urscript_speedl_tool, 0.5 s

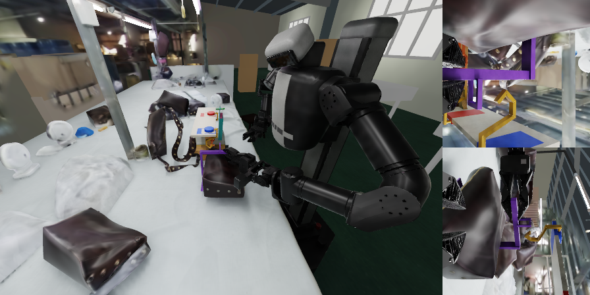R 147 482 883, -60 0 -80, -80 0 60, 27. L 14 441 686, -70 0 71, 0 -100 0, 14. Camera 662, 0 52 86, 100 1 0

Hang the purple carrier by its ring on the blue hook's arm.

speedl(in_tool([0.000, 0.000, 0.000, 0.00, 0.00, 0.00]), a=5) # right
rq_move(178) # right
speedl(in_tool([0.004, 0.003, 0.010, 0.00, 0.04, -0.01]), a=5) # left
rq_move(255) # left
